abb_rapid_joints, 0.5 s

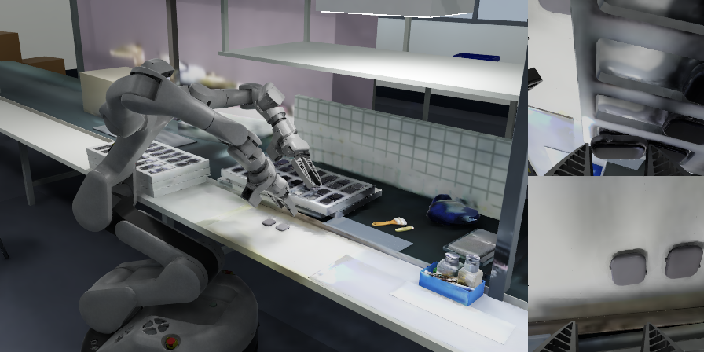R joints 86 -45 -149 -121 -75 18 -12, 475 -6 86, 21 60 -77, -89 45 11, 52. L joints -9 75 50 -138 43 -34 -55, 535 93 147, 62 -37 -69, 31 93 -22, 43. Camera 974 -1606 810, -32 88 -34, 94 34 0
T_ROB_R: MoveAbsJ [86.5,-45.2,-149.1,-121.2,-74.9,18.1,-11.9], vmax, fine, tool0;
T_ROB_R: g_MoveTo 51.7;
T_ROB_L: MoveAbsJ [-8.6,75.5,49.7,-137.7,43.3,-34.2,-54.7], vmax, fine, tool0;
T_ROB_L: g_MoveTo 42.8;

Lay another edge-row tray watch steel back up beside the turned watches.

T_ROB_R: MoveAbsJ [81.1,-58.7,-153.5,-120.6,-80.8,5.2,-17.9], vmax, fine, tool0;
T_ROB_R: g_MoveTo 52.7;
T_ROB_L: MoveAbsJ [-6.3,74.5,47.5,-127.3,27.6,-29.9,-51.4], vmax, fine, tool0;
T_ROB_L: g_MoveTo 37.9;
